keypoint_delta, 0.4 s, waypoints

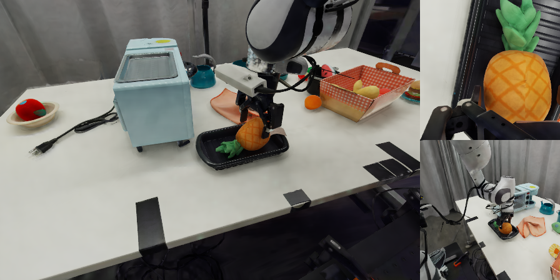R 108 340 462, -7 100 -4, -51 0 86, 88. Camera 399, -2 63 78, 100 3 0

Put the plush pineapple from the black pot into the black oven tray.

R500418499500501501499500500
